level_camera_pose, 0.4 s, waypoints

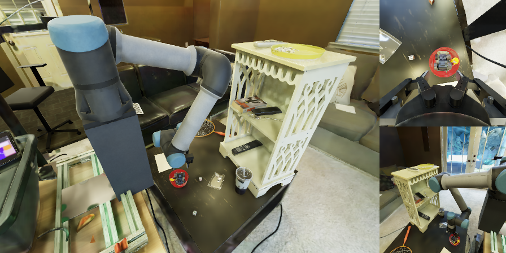R -77 789 683, -12 99 -2, -96 -13 -24, 72. Camera 907, -2 58 81, 100 3 0
R481697421488599498404487476072

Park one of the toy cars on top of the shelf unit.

R479712419489599498403488477072
